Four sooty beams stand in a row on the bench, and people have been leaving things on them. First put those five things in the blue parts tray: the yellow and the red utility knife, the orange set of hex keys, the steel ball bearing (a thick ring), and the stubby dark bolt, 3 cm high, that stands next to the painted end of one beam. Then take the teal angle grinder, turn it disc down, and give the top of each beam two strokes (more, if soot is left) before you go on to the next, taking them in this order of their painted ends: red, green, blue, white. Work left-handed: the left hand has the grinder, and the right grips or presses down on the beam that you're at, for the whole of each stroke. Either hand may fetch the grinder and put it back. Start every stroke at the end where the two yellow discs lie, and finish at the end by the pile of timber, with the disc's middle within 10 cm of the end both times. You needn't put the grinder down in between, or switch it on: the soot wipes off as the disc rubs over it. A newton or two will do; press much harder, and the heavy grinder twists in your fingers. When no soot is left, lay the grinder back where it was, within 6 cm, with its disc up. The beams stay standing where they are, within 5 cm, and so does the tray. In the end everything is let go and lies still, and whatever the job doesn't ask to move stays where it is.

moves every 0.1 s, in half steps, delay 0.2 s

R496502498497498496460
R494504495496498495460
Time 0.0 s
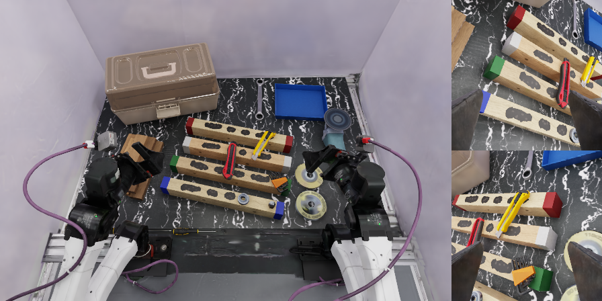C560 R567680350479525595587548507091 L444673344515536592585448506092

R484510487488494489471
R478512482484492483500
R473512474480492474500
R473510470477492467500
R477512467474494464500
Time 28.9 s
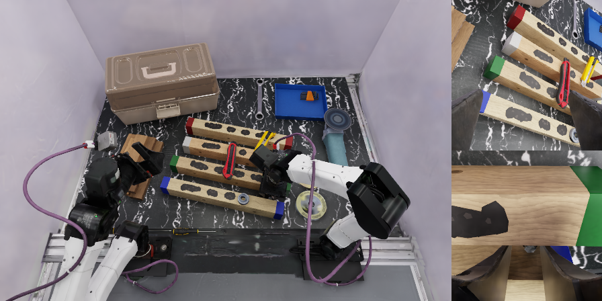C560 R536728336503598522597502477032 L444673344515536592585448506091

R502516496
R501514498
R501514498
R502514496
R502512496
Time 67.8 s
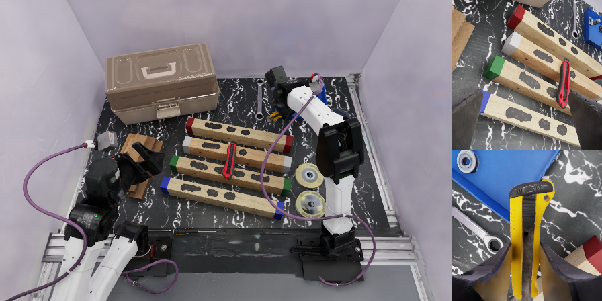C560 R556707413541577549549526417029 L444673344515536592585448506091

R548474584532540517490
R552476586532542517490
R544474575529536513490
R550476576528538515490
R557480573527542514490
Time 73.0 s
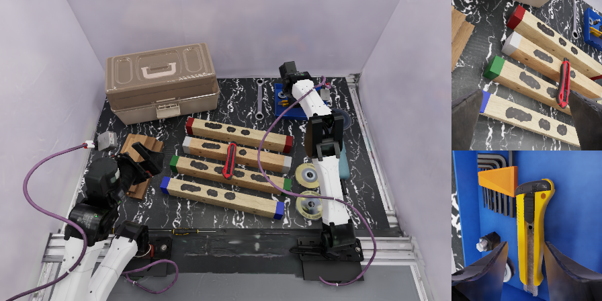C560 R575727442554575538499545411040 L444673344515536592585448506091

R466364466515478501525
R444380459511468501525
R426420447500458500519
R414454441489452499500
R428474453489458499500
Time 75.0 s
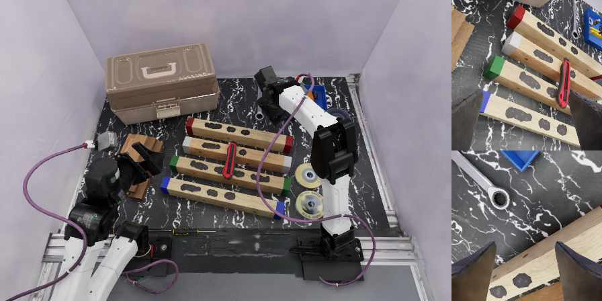C560 R539708408523586546560525424064 L444673344515536592585448506091

R446478422479460498500
R444478418479458498500
R452478427481462497500
R444474425480460499500
R440468425482458500500
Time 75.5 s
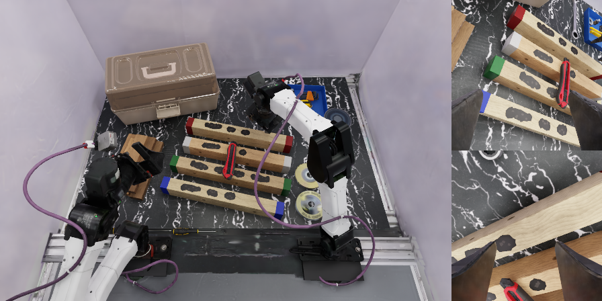C560 R529709396516590540575515435064 L444673344515536592585448506091

R448466436484464501500
R441470431481460501500
R440476425479458500500
R451482434480464499500
R449490430479462498500
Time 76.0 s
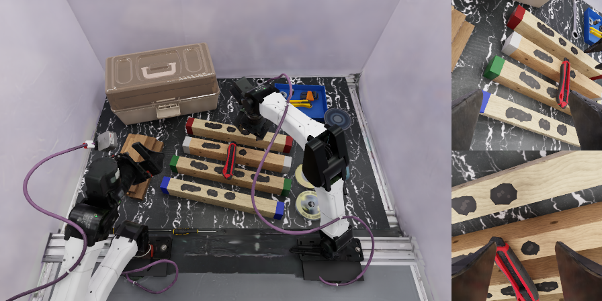C560 R519706386509594534587509451064 L444673344515536592585448506091

R452498432477462497500
R453502435476464494500
R466506448480472496500
R471504451482476495500
R480502456482478495500
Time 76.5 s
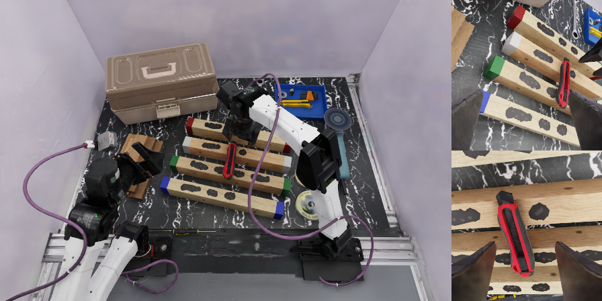C560 R509704376504596528595506468064 L444673344515536592585448506091

R478500459484480496500
R477500463486480497500
R481502463486482497500
R485502467488484498500
R486500470488486498500
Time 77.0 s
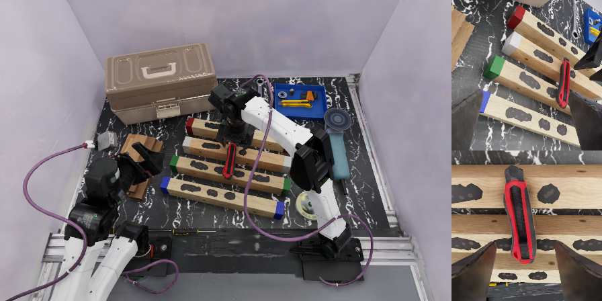C560 R505704371503597523597503477064 L444673344515536592585448506091

R486500470488486498500
R482500470488484498500
R485502472489486499500
R491502475490488497500
R495502479492492498500
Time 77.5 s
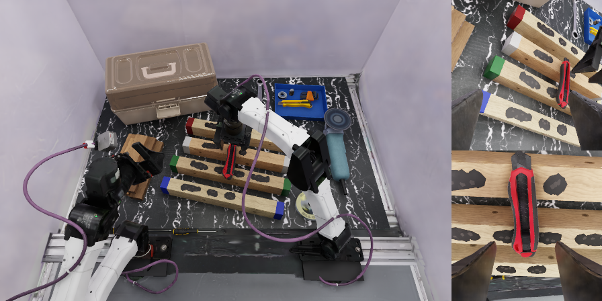C560 R503704369502598520598502482064 L444673344515536592585448506091

R498502483492494498500
R497502485492494498500
R497502485492494498500
R497502485494494499500
R498500487496496500500
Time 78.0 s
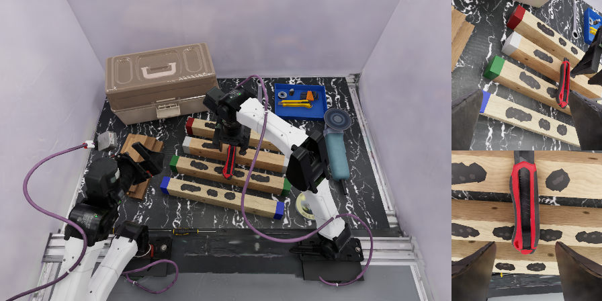C560 R502704368502598519599501483064 L444673344515536592585448506091

R499498493
hold
hold
hold
hold
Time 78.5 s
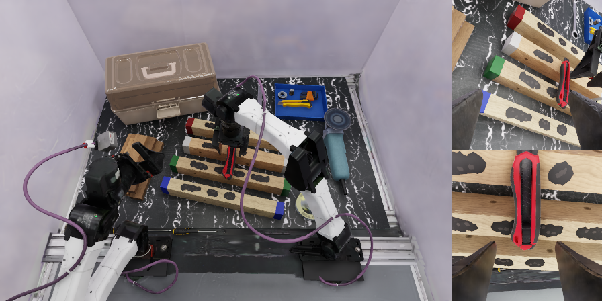C560 R502704366502599516599500486064 L444673344515536592585448506091

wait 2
R493518510504500505500
R486538518508500506500
R487568516506500505500
R491582513504500505500
R489556512506500505500
R493536510506500505500
R496524507504500505500
R502520501
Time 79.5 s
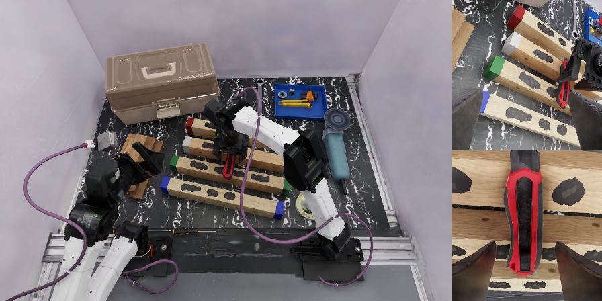C560 R502716366503599515599499486064 L444673344515536592585448506091

R505512498
hold
hold
R501496503
R502496501
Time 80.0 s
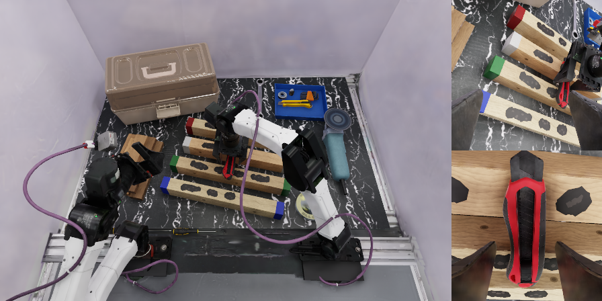C560 R502720366503599515599499486064 L444673344515536592585448506091

R502492501502500501460
R501488503504500502460
R498484504504500502460
R498484504504502502465
R498486504504502502464
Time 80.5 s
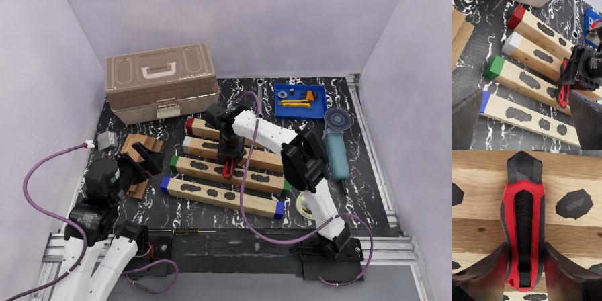C560 R502721366503599514599499486036 L444673344515536592585448506091

R498490504502502501464
R501478503
R501464503
R503428504501498498490
R506398505
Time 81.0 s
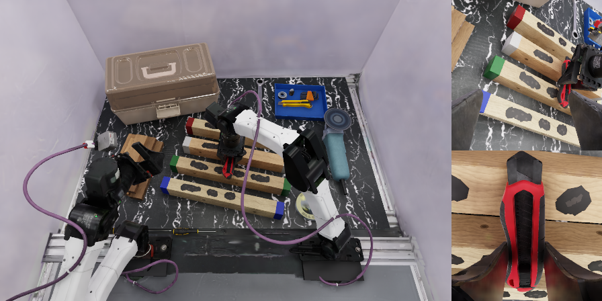C560 R502719366502599516599500486037 L444673344515536592585448506091

R526406516503486495490
R548430521501476489490
R576476531499464481490
R588496547502456479490
R569502541504464484490
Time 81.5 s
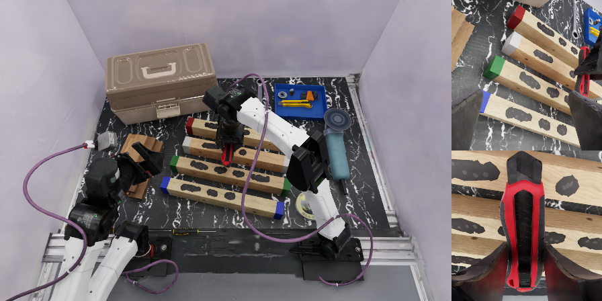C560 R502703369498598520600504493037 L444673344515536592585448506091

R564504545506458485490
R563506549509454487490
R547508543508460489490
R556510552511458488490
R560508563513454489490
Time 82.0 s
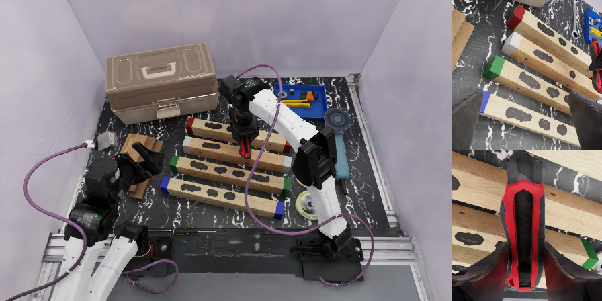C560 R514702376501598521599497512037 L444673344515536592585448506091

R549508553510460489490
R555506558512458490490
R556506561513454489490
R544508550511462492490
R551506558511458492490
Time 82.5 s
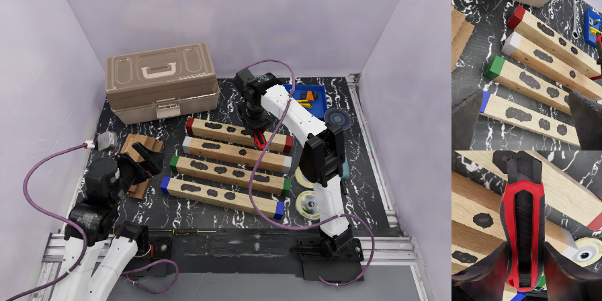C560 R525703385500597525593490536037 L444673344515536592585448506091

R553506562511454492490
R541506551510460494490
R545508556510456494490
R548508559510452494490
R537506551509460496490
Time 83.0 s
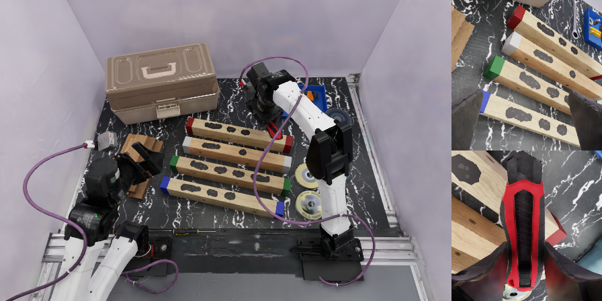C560 R537703395500595530582483555037 L444673344515536592585448506091

R543506556510456494490
R547508561510452494490
R535510550509458496490
R543512556509456496490
R547516561510452494490
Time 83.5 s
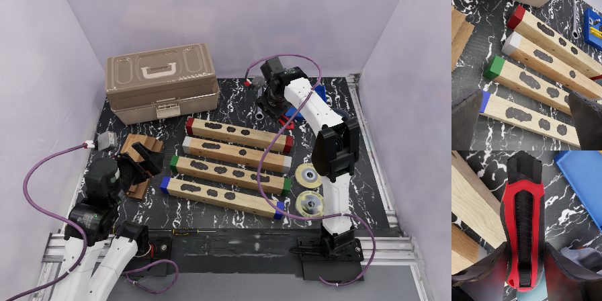C560 R546703403497594534566477571037 L444673344515536592585448506091

R534516552507458495490
R539518559509456496490
R542522565508452493490
R528522558506458497490
R537526567507456495490
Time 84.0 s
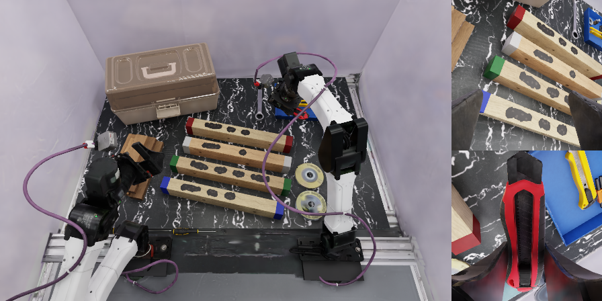C560 R557702411493593537548471583037 L444673344515536592585448506091

R540530575509452496490
R528534567506458497490
R537538571506454497490
R540540575506450497490
R533564571501452498490
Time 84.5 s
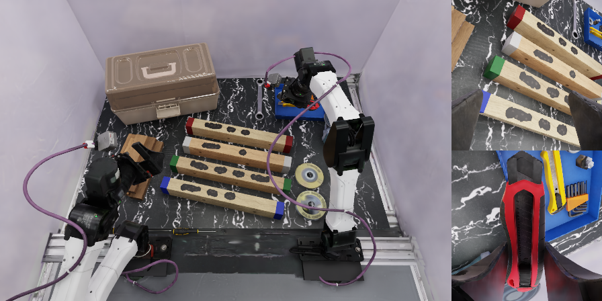C560 R567702419489592539527465590037 L444673344515536592585448506091

R528592558492458498490
R512594533489470499490
R495602518483478502490
R486592509484486505490
R485590508486490506490
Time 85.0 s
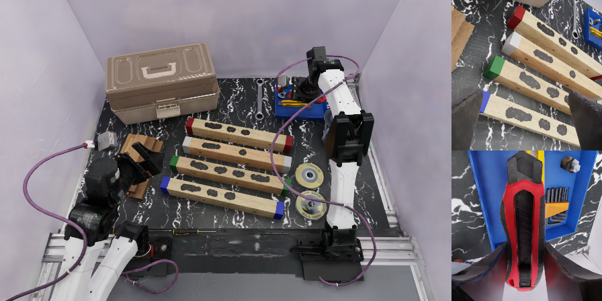C560 R576709429485592537507463593037 L444673344515536592585448506091

R486588506486494506490
R487582507487494507490
R487572507490496506490
R487568507490496506490
R486564509490496506490
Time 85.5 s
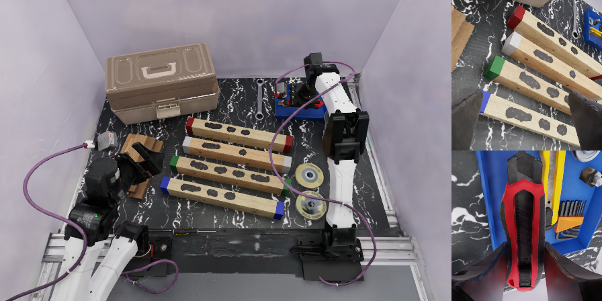C560 R576718429485594531504469595037 L444673344515536592585448506091

R486564509492496507490
R488564510492496507490
R487562507492498507490
R487558507492498507490
R486554509492498507490
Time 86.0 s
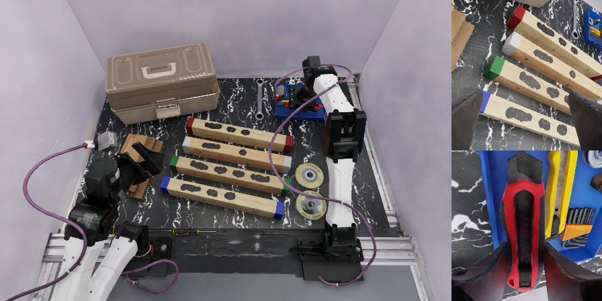C560 R576721429485595529503471596037 L444673344515536592585448506091

R486550509495498506490
R486542509496498507490
R488540505495498506490
R488540505495498506490
R488538505495498506490
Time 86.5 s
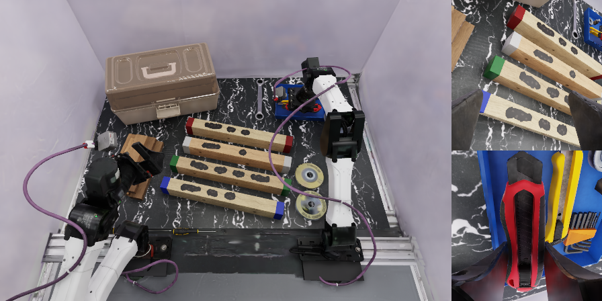C560 R575724429484595527503473596037 L444673344515536592585448506091

R491526504
R494508503
R496490507
R499488506
R500488504
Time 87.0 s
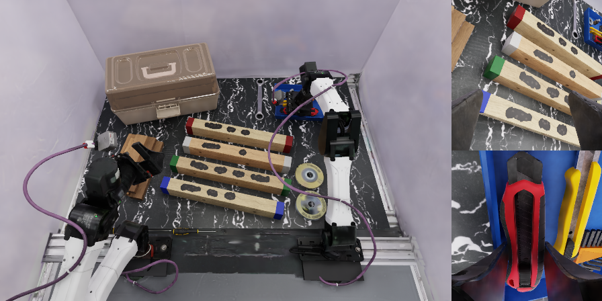C560 R574730429482595524503477597037 L444673344515536592585448506091

R500494500
R501496498
R501496498
R501496498
R501498498
hold
R501496498
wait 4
R501498498501500498514
R501498498501500498511
R501498498500500500511
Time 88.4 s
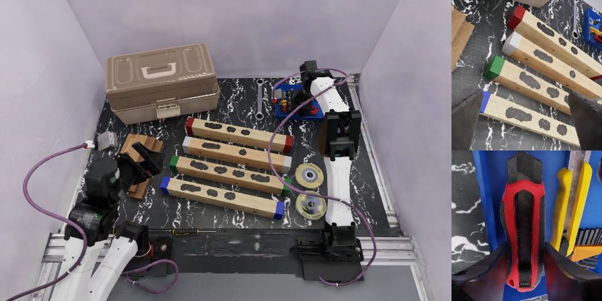C560 R574729430481595525503475597037 L444673344515536592585448506091

hold
hold
hold
R501486498
R501474498503500499500
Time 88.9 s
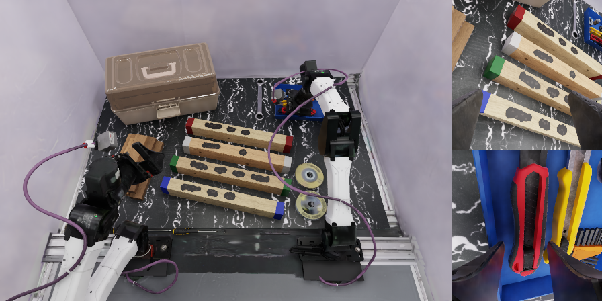C560 R574729430481595525503475597047 L444673344515536592585448506091

R501442498507500499500
R501410498513500500500
R505386491519506503500
R508378484522510505500
R517404468518520509540
R521434464515530515540
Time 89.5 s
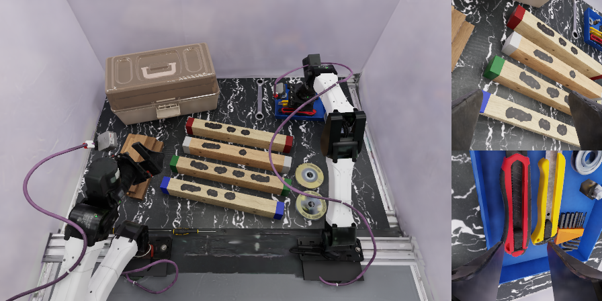C560 R574717430481593532503468595047 L444673344515536592585448506091

R529468459509542521533
R535486455507550526506
R537490456507554529500
R533486459508554531500
R529480461510554532500
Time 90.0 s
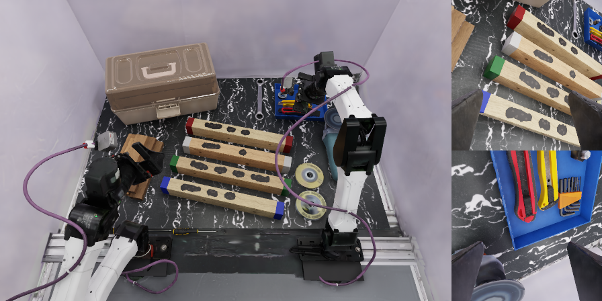C560 R578705419481589541522463590090 L444673344515536592585448506091

R527478462512554533500
R528482460510554532500
R527486458509554534500
R529492459509554534500
R530498457509554534500
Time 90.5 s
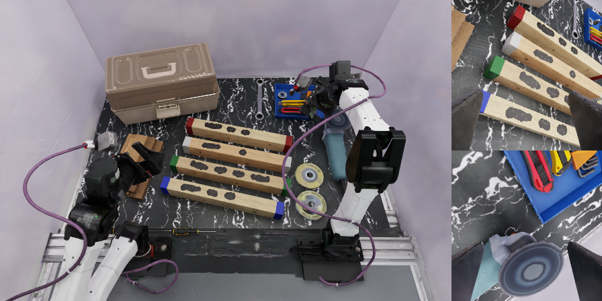C560 R584701408483585550554465577090 L444673344515536592585448506091

R528504456507554533500
R529508459507554533500
R528512460507554533500
R529516459509554534500
R530516459510554532500
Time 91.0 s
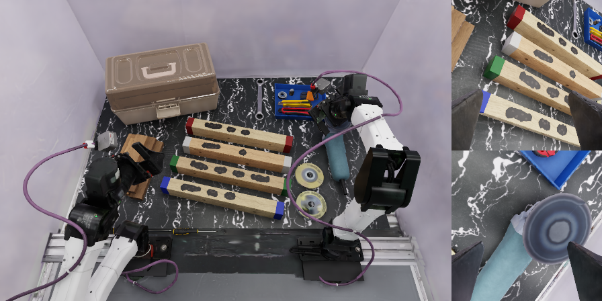C560 R590701396487581558580474555090 L444673344515536592585448506091

R530514459510552532500
R521508482508538524500
R519508485508536523500
R516510486507532522500
R518518478505532521500
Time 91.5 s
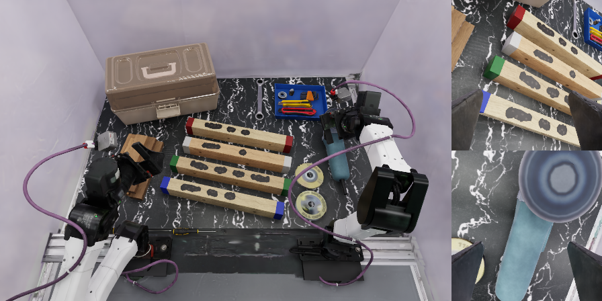C560 R596702385493577563595485528090 L444673344515536592585448506091

R516512486505526516500
R512508495506522514500
R511508497504518514500
R513512493502518513500
R514512494502518513500
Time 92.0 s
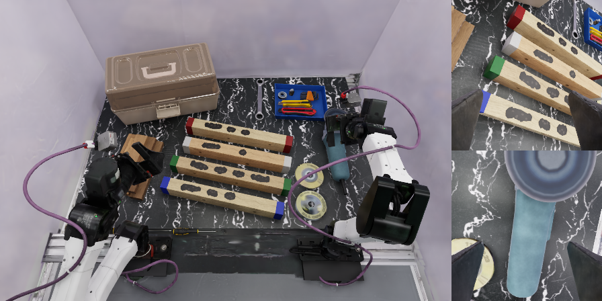C560 R598703381497575566599493513090 L444673344515536592585448506091

R509512496503516511500
R509512496503514511500
R511512497503514511500
R511510501503512508500
R506510505503508508500
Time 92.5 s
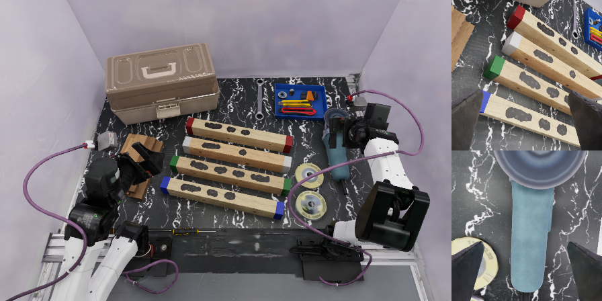C560 R600704377499575566600497505090 L444673344515536592585448506091

R503508508502506505500
R503510508502504505500
R503510508
R504510509
R503510506
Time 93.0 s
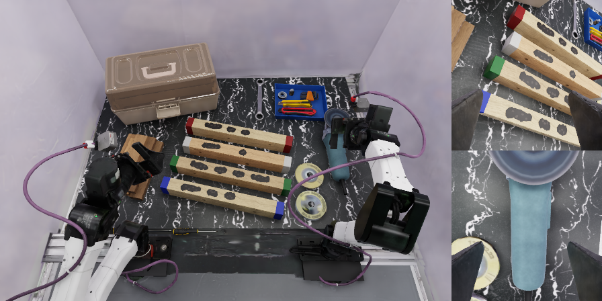C560 R601704377500575567600499501090 L444673344515536592585448506091

R503508506
R500510504
R499510502
R500510500
R500506500
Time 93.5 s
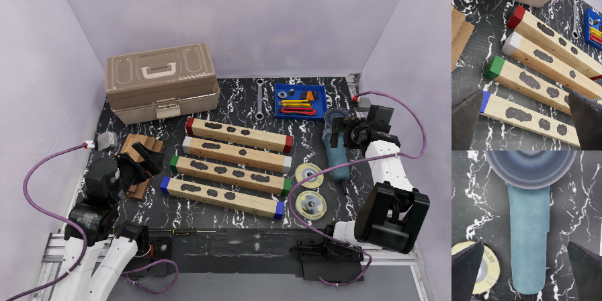C560 R601704378500573568600500500090 L444673344515536592585448506091

hold
hold
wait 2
R503508499504498497500
R506516501509498496500
R510544494509498496500
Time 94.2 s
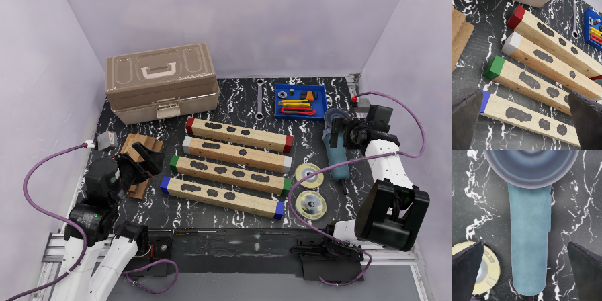C560 R601705378499574567600501500090 L444673344515536592585448506091

R515562490512496495500
R514546496513496493500
R511548501513496493500
R507548508513496493500
R506554505510496494500
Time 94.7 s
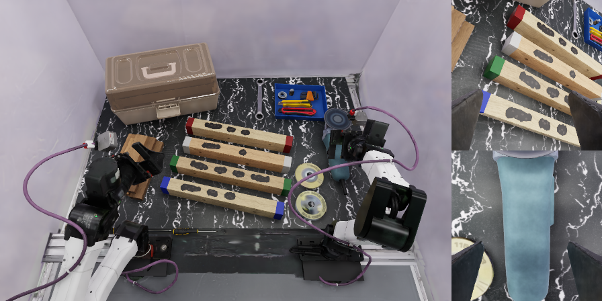C560 R602717374499574567600502499090 L444673344515536592585448506091

R505562498503496495500
R505556498503496495500
R504540502503496495500
R501530498502496496500
R502512501
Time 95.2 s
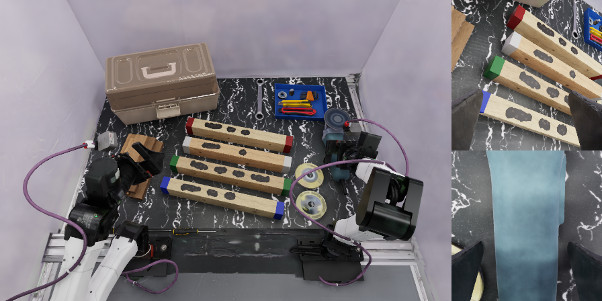C560 R602730371499574567600502499090 L444673344515536592585448506091

R503502504502496496500
hold
hold
hold
hold
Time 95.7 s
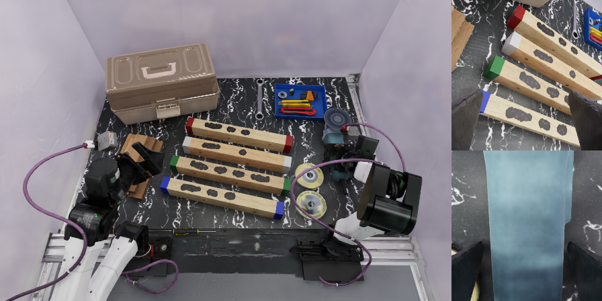C560 R602733371499574567600502500090 L444673344515536592585448506091

hold
hold
R502498501501500498460
R501498503500500500460
R501498503500502500460
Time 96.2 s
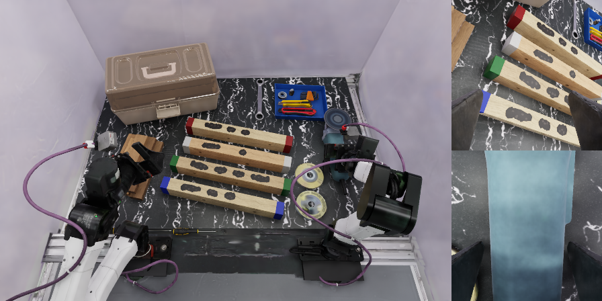C560 R602733371499574567600501501090 L444673344515536592585448506091

R501498503500500500460
R501498503500500500460
R501498503500500500460
hold
hold
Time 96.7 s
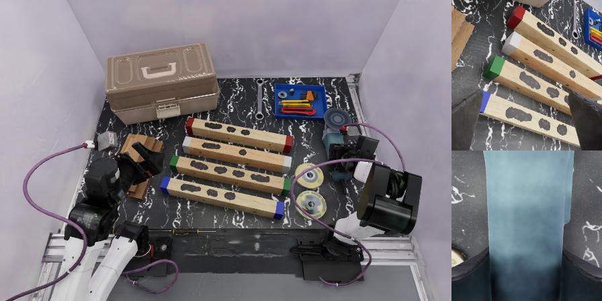C560 R602733371499574567600501501055 L444673344515536592585448506091

R501484514506502501490
R502470526512502502490
R499454536517504507490
R497438548519506510490
R492424554518510516490
R488410561518514521490
R486402565514516525490
R486394569513516527490
R483394570509516530490
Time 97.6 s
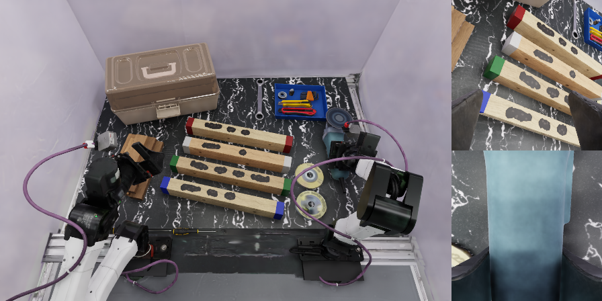C560 R601731371497577563600508496055 L444673344515536592585448506091

R480396568508516531490
R477398565506516532490
R476402559504516531490
R474406554500516534490
R471410546497516535490
